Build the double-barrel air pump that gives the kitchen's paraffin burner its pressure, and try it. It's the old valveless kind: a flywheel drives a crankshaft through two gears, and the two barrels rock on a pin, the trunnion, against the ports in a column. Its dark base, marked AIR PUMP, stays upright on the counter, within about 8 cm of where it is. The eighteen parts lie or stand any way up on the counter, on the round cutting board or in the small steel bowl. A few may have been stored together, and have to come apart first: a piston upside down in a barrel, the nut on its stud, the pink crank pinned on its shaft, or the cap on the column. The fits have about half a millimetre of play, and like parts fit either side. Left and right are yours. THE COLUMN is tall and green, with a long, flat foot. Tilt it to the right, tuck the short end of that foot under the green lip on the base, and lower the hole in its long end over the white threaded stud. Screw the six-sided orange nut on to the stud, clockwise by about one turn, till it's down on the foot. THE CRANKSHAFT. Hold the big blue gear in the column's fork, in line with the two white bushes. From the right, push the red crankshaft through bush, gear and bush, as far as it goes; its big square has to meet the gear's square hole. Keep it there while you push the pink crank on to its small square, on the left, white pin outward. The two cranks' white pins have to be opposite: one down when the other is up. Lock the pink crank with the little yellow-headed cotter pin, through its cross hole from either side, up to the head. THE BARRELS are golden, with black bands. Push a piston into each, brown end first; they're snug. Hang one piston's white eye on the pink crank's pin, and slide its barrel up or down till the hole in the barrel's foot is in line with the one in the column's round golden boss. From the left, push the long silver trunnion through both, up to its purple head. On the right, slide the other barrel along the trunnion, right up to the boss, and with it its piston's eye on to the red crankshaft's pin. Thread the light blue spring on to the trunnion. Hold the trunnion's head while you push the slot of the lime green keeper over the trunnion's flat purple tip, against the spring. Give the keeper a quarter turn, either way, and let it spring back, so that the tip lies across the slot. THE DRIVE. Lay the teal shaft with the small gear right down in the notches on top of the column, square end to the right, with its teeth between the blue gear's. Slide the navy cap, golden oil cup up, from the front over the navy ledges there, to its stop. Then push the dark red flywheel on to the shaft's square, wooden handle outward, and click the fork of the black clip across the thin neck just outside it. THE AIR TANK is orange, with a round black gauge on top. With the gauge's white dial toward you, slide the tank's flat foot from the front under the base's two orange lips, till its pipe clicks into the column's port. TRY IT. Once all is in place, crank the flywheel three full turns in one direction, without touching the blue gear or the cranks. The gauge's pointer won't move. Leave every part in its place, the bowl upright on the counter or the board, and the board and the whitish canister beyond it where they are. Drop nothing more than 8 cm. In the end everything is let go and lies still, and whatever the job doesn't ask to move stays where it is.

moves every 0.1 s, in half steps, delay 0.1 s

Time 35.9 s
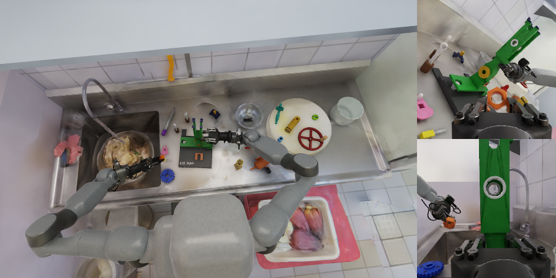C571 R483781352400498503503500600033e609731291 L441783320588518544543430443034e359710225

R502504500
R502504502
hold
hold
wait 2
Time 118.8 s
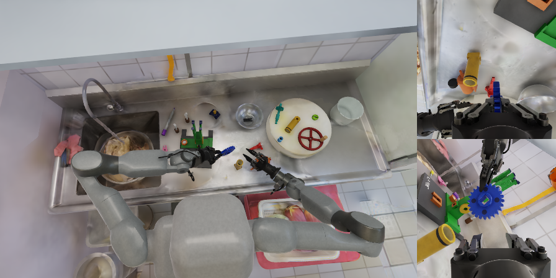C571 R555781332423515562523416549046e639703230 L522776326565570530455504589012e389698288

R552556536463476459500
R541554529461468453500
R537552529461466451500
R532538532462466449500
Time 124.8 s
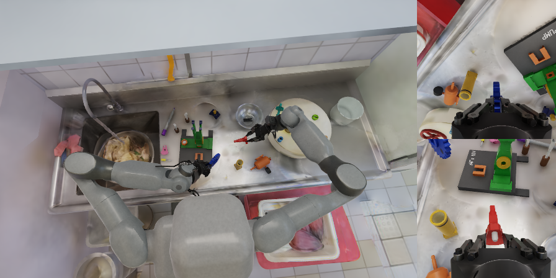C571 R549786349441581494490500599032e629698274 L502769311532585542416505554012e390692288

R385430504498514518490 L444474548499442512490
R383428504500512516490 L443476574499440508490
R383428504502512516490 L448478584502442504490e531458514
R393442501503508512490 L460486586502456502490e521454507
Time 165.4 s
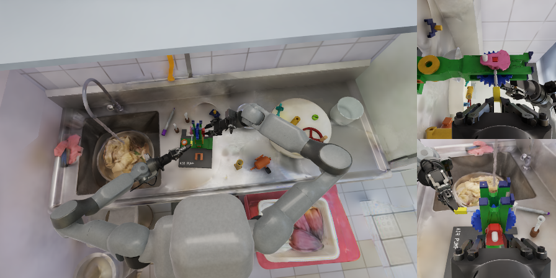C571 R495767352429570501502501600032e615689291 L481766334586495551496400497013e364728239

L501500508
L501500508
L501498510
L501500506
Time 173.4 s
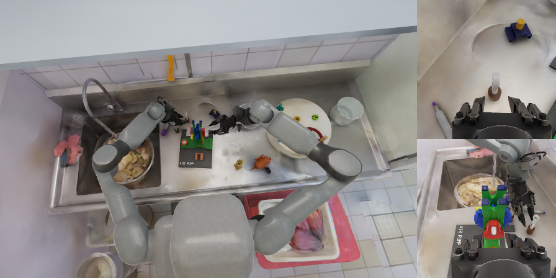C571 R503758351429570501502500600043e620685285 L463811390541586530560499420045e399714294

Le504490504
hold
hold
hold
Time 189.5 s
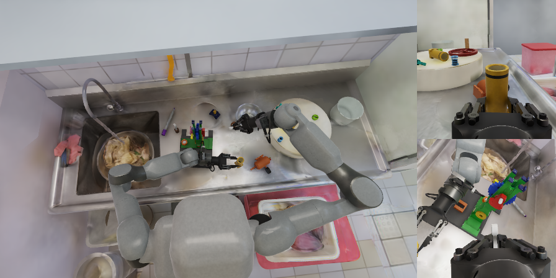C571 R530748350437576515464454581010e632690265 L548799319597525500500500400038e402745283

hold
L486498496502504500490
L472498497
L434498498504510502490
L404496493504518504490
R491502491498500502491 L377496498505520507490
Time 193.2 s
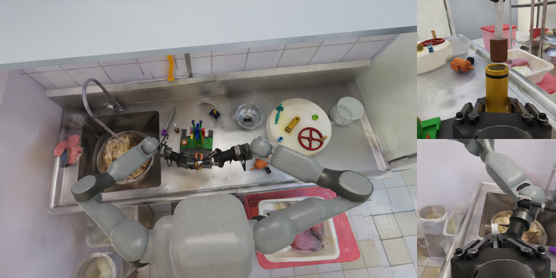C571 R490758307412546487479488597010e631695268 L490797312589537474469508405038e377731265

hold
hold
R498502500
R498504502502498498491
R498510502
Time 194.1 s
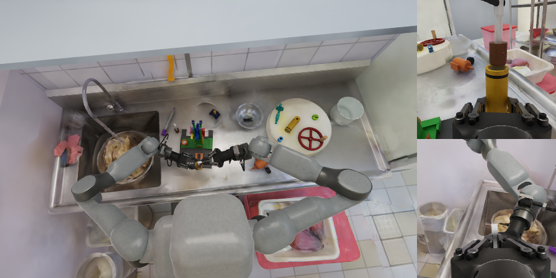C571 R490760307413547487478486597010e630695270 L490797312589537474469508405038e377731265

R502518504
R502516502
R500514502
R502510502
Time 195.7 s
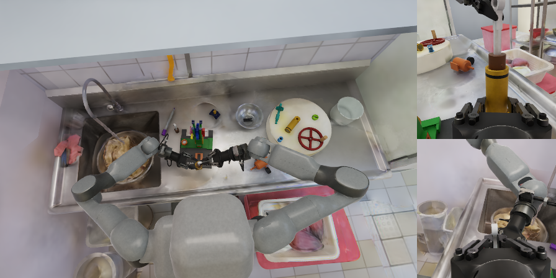C571 R489765308413547486477486596010e629696273 L490797312589537474469508405038e377731265

R496534504
R500538504
R502542504
R500538504
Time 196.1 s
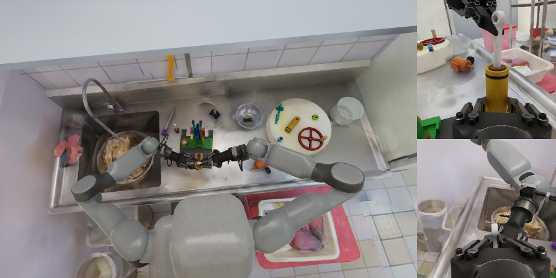C571 R489770309413547486477486596010e628696276 L490797312589537475469508405038e377731265

R500526502
R500520502
R500520504
R500520504
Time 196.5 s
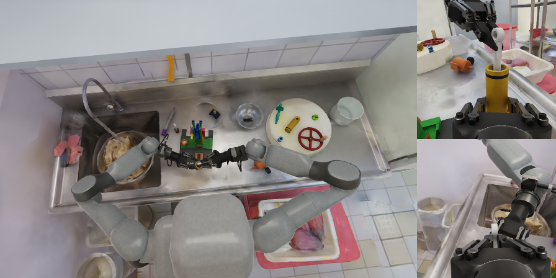C571 R488775309413547486477486596010e626697278 L490797312589537474469508405038e377731265

R500516502
R500516502
R500516502
R500516502
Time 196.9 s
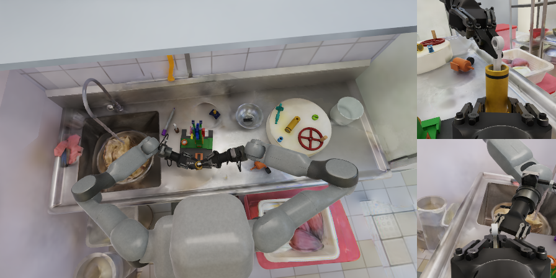C571 R488778309413547486477486596010e625698279 L490797312589537474469508405038e377731265

R500514502
R500508502
R500504502
hold
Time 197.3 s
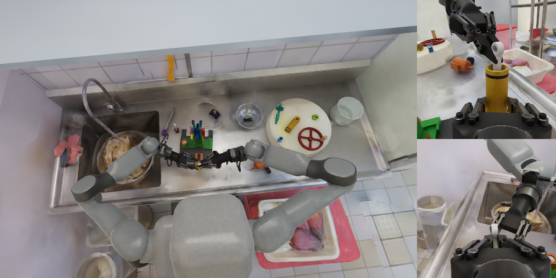C571 R488779310413547486477486596010e625698280 L490797312589537474469508405038e377731265

hold
R500502500500500500515
R502502500500500500515
R502502500500500500513
R500498502500500500505
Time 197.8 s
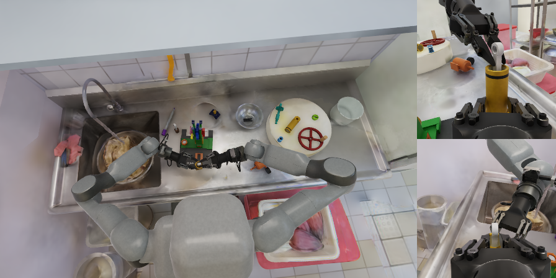C571 R488780310413547486477487596021e625698280 L490797312589537474469508405038e377731265

hold
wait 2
R510494503
R520488504
R527484507
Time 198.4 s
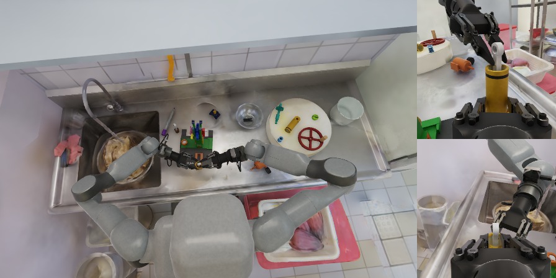C571 R489779309413547485477487596024e625698280 L490797312589537474469508405038e377731265

R527484509
R523484507
R519488506
R515490506
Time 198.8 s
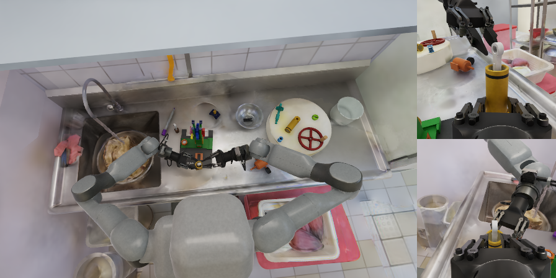C571 R494776310413547486477487596024e628698275 L490797312589537474469508405038e377731265

R512492503
R512492503
R512492503
R511492505
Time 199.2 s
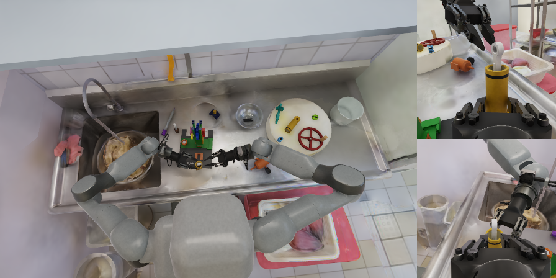C571 R497775311413547486477487596024e629698273 L490797312589537474469508405038e377731265

R509492505
R505494505
R502496502
hold
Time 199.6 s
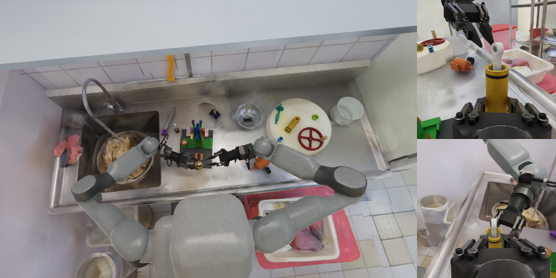C571 R498775311413547486477487596024e630698271 L490797312589537474469508405038e376731265

hold
L495498495498494498490
L491498491496488496490
L478494483491472493490
L470488478487458488490
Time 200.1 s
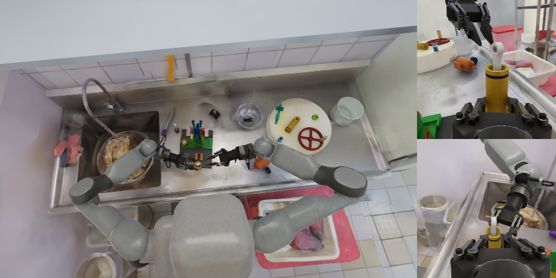C571 R498774311413547486477487596024e630698271 L488796312593534484480507402038e373730258

L462490499488446486490
L467490524489438487490
L468488549493436489490e474492416
L471490555495438491490e484498432
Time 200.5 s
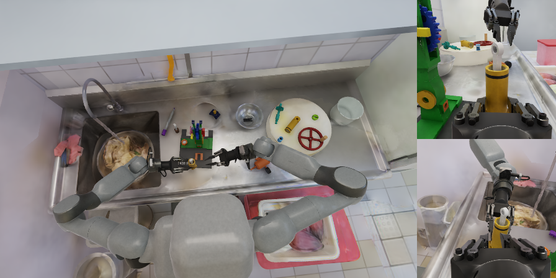C571 R498774311413547486477487596024e630698271 L479796318593527524525499403038e365727242

L474488567497440494490
L472492569496442496490
L470492579498446498490
L470494583498450500490
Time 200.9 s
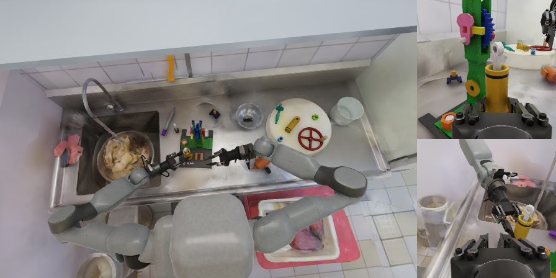C571 R498774311413547486477487596024e630698271 L472795334575526561564497423038e364729235

L475490590502456502490
L481490590504460504490e522548517
L499488572504472502490e524550517
L514488552502482500490
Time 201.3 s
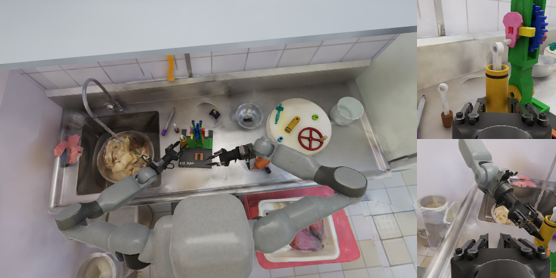C571 R498774311413547486477487596024e630698271 L468794351554527580583499444038e367735238

L523494527502492500490
L529496509
L518498502
L508500499
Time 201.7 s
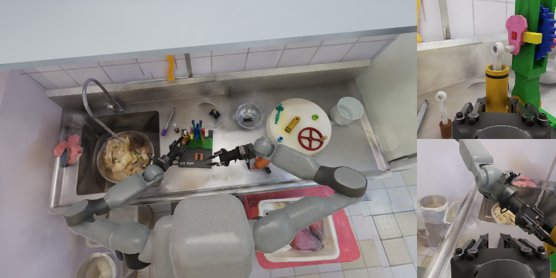C571 R498774311413547486477487596024e630698271 L472793355551526582585500447038e370739240

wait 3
L502500498
L504502496
L508502497
L510500499
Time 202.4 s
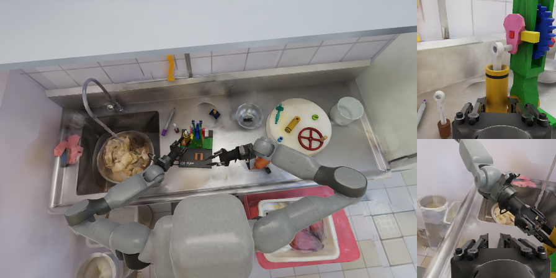C571 R498774311413547486477487596024e630698271 L472794355551526582585500447038e370740241

L512498499
L508498499
L508498499
L508500501
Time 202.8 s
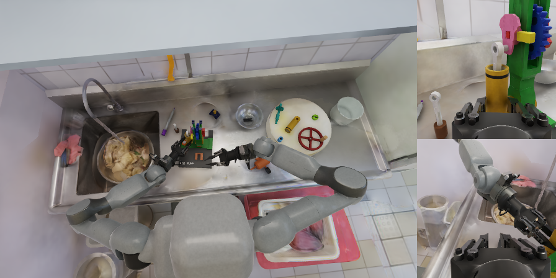C571 R498774311413547486477487596024e630698271 L474794354551526582585500447038e371741241

L508500499
L504500500
hold
hold
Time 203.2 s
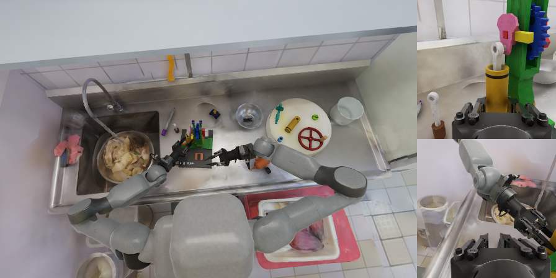C571 R498774311413547486477487596024e630698271 L475794354551526582585500447038e371741242

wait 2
L504500500
L508498499
L508498499
L508498499
L510498499
L510498499
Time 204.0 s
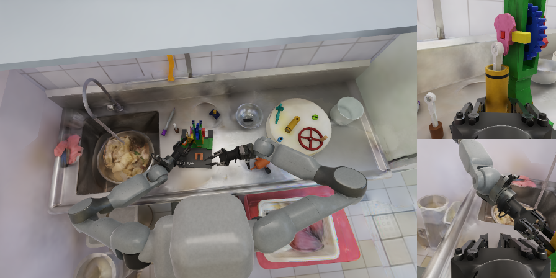C571 R498774311413547486477487596024e630698271 L477794354551526582585500447038e372742243

L506498499
hold
hold
hold
R511504505504498498532
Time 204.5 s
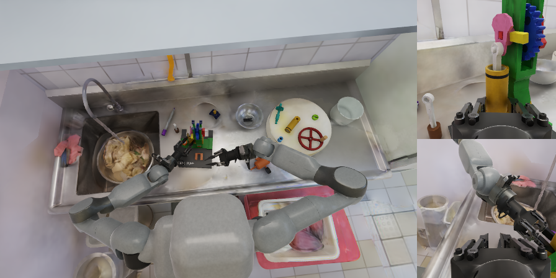C571 R498774311413547486477487596024e630698271 L478794354551526582585500447038e372743243

R525506511506496497532 L502496498
R559514531513492489523 L502496498500500500514
R583520548520490484507 L502496500500500500506
R603518567524490481500 L502498500
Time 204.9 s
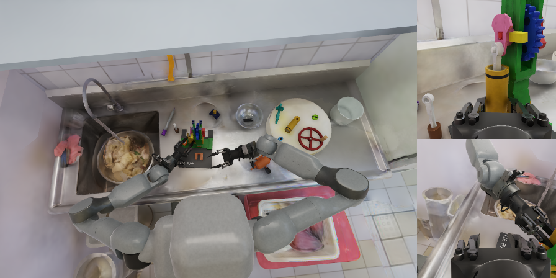C571 R508777315417554484469480593055e631697269 L478793354551526582585500447044e372743243

R613514568527486477500
R618508572529486475500
R618502572529486475500
R619498570527486473500
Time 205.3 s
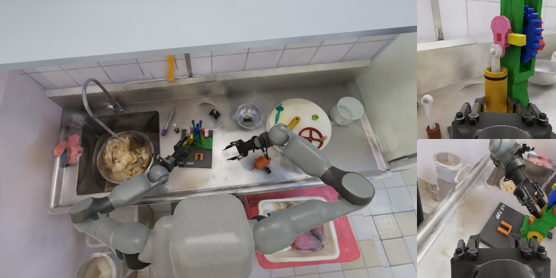C571 R530780326429570486454470583055e633696265 L478793354551526582585500447043e372743243

R617494570526486471500
R615492570524486471500
R617492570524486469500
R615494568522488466500 L493498493
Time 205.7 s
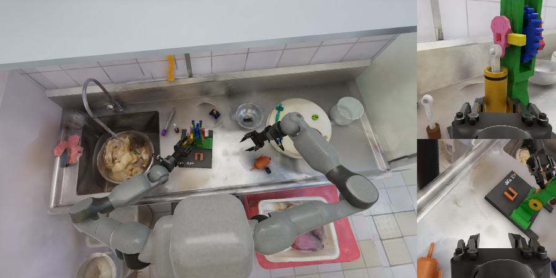C571 R554779339448585492438468572055e633694264 L478793354551526582585500447043e372742242

R613492566518490464500 L488496484
R615494566516492464500 L479490469
R615494568516492464500 L476486461
R617500564512494463500 L480490465
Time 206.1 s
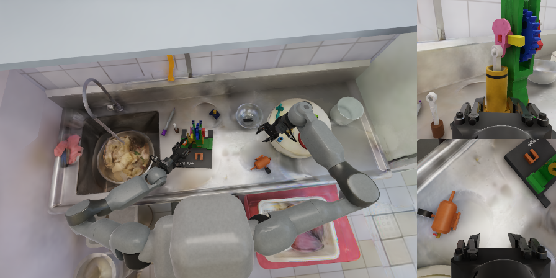C571 R578779351472596500426478563055e632692266 L474791349551526582585500448043e370739239

R615504564510498463500 L489492473
R617512562510500465500 L494496485
R618518560510502465500 L499498494
R618534558512506469500
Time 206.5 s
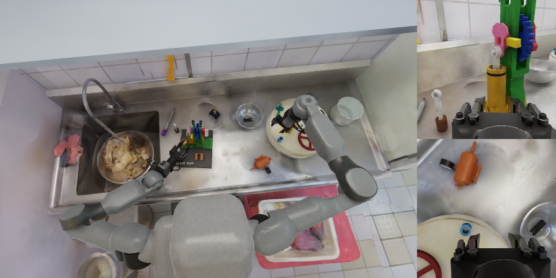C571 R601780364496600509421492561055e630690271 L473790346551526582585500448043e368737236

R616544558511508471500
R609552547511508477500e489498521
R596554542510508481500e490500519
R572540525508506487500
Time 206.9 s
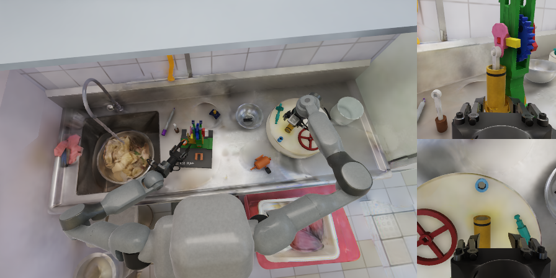C571 R622789375513597518424498564055e628690274 L473790346551526582585500447043e368737236

R545528513505504493500
R522516505
R512508499
R506504499
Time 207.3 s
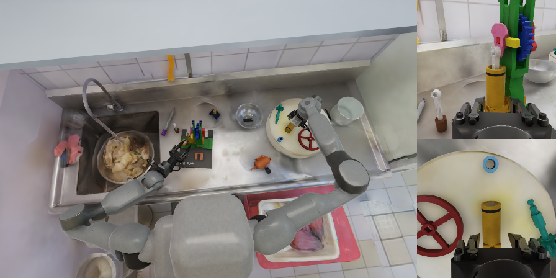C571 R627792377516597520424499565055e627690275 L473790346551526582585500447043e368737236

R506502499
R506504499
R506504499
R504502498
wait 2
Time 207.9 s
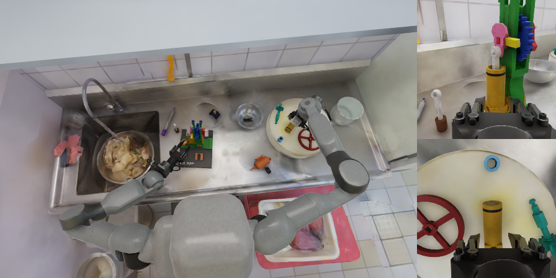C571 R628792377516597520425499566055e627691275 L473790346551526582585500447043e368737236

R502510502
R504520502498498498500
R506536503
R505544505
R506540503
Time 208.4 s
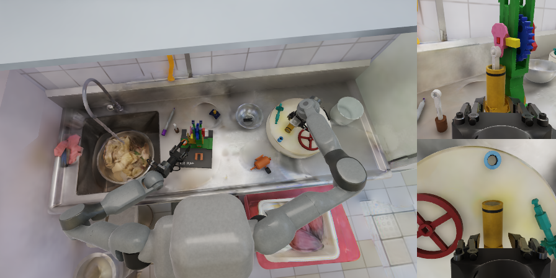C571 R628797378517597520424500565055e626691277 L473790346551526582585500447043e368737236

R506532503
R502516502500500500460
R500506500500500500460
R498500500500500500460
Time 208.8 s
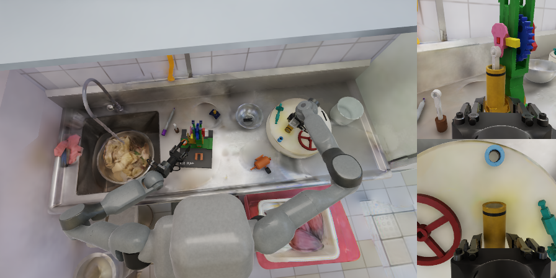C571 R629802379517597520424500565038e625692279 L473790346551526582585500447043e368737236

R498500500500500500463
R498500500500500500463
R498500500500500500463
R498490500
R498478500
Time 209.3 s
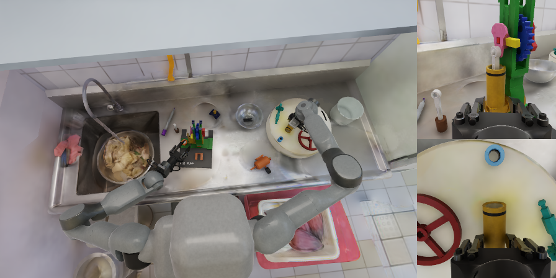C571 R629802378517597519424500565038e625692279 L473790346551526582585500447043e368737236

R498458502
R498444504
R497448508
R495458507
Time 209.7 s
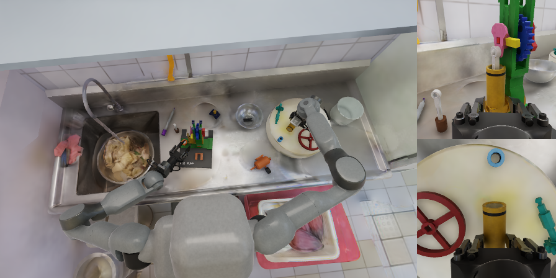C571 R629793378518597519424501565038e626691277 L473790346551526582585500447043e368737236

R498478504
R498488504
R498496500
R498496502
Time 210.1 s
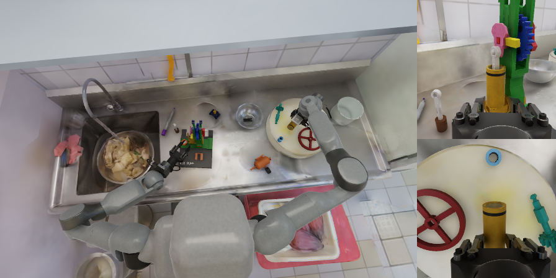C571 R629791378517597519424501565038e626690277 L473790346551526582585500447043e368737236

hold
R498496502
hold
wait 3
L493504489498502502485
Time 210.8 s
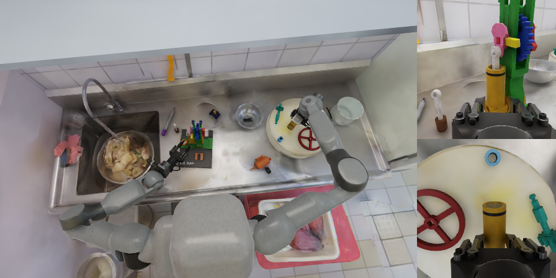C571 R629791378517597520424500565038e626690276 L473790346551526582585500447043e367736236

L488508478494506501485
L472524464485510504489
L459534457481514508500
L433542502478510512500
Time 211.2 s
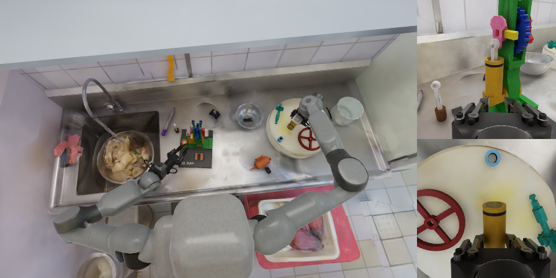C571 R629791378517597520424500565038e627690276 L469794340555533577582498443029e365732234

L419548551478506512500
L415538603486496512500
L425532624493488511500
L446518618499486508500e529550544
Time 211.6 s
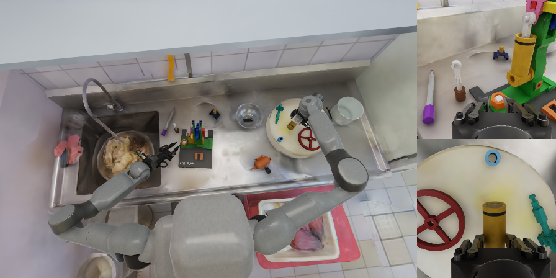C571 R629791378517597520424500565038e627690276 L455803354553548570581496442029e365731237

L451516607501486508500e530550536
L467512573500488504500
L476508548500492502500
L487502525
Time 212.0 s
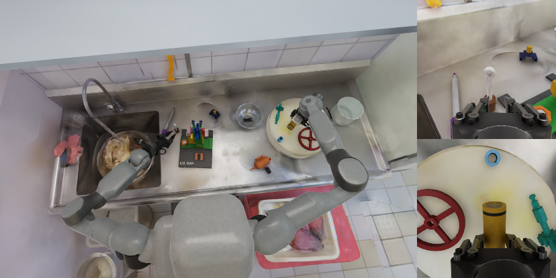C571 R629791378517597520424500565038e627690276 L448806369546550574585499448029e369737243

L493500511
L498498504
hold
hold
L498498504
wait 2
